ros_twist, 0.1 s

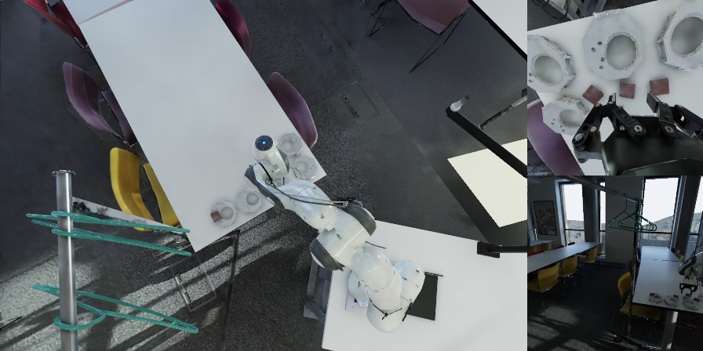R 556 -426 62, -1 1 -100, 84 55 0, 68. Camera 469 -36 1442, 6 -25 -97, -98 -22 0

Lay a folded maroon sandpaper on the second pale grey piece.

twist: {linear: {x: -0.001, y: -0.008, z: -0.043}, angular: {x: -0.02, y: 0.00, z: -0.09}}
gripper: {position: 0.068}
